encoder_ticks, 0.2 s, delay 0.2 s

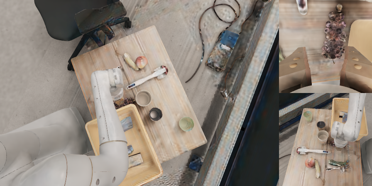R joints 5 45 58 94 -42 77 -102, 482 51 90, -6 -17 -98, -1 -99 17, 71. Camera 543 -81 1085, 6 10 -99, 91 -42 1
2106,2557,2710,3119,1574,2919,888,71

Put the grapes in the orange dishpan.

2088,2585,2695,3140,1541,2882,887,70
